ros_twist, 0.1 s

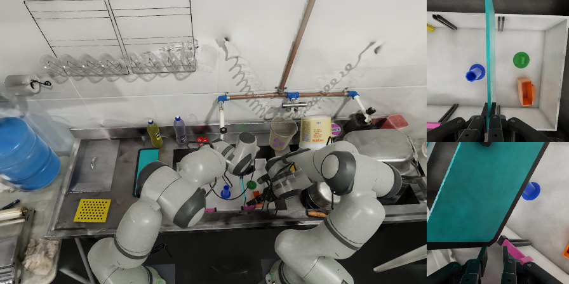R 350 -199 -12, -1 64 -77, 50 -66 -56, 25. L 468 -158 61, 1 -3 -100, 4 -100 3, 5. Camera -122 16 1250, 56 -3 -83, -5 -100 0

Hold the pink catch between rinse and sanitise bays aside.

right_twist: {linear: {x: 0.000, y: 0.000, z: 0.000}, angular: {x: 0.00, y: 0.00, z: 0.00}}
right_gripper: {position: 0.026}
left_twist: {linear: {x: 0.009, y: -0.022, z: -0.015}, angular: {x: 0.08, y: 0.04, z: -0.03}}
left_gripper: {position: 0.000}
